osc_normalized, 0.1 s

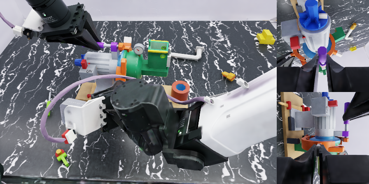R 221 68 137, 74 63 -25, 34 -2 94, 8. L 320 135 184, 22 -27 -94, 96 -8 25, 14. Camera -104 -8 483, 67 5 -74, 6 -100 -2

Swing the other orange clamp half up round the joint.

[0.007, 0.007, 0.007, 0.000, 0.015, -0.003, 1.00, 0.000, 0.000, 0.000, 0.000, 0.000, 0.000, 1.00]
